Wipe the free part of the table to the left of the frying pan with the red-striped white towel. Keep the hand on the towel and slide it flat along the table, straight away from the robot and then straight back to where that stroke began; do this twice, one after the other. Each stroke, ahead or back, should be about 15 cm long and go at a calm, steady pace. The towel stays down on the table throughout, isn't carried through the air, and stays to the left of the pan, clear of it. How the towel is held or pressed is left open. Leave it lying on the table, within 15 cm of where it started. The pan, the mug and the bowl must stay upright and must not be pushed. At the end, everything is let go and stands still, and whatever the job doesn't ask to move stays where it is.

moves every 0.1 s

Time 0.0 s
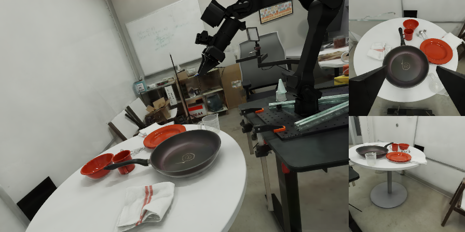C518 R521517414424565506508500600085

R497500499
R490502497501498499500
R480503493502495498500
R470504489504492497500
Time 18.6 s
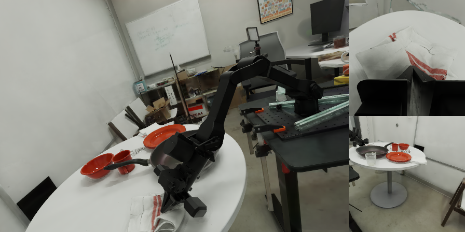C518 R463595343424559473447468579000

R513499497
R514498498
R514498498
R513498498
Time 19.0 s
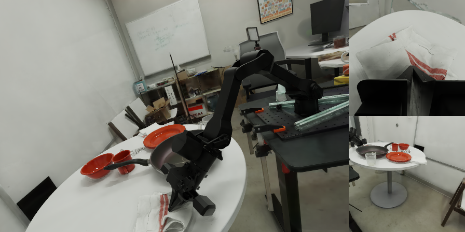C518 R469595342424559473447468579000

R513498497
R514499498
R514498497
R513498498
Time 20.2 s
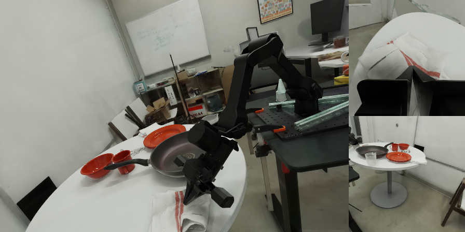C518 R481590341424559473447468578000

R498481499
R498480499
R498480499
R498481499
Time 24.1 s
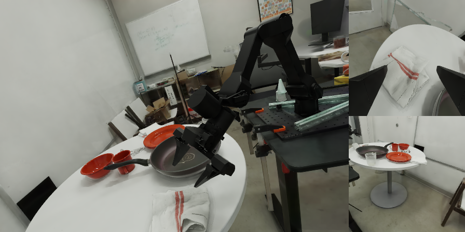C518 R486569344423558473447467578086

done
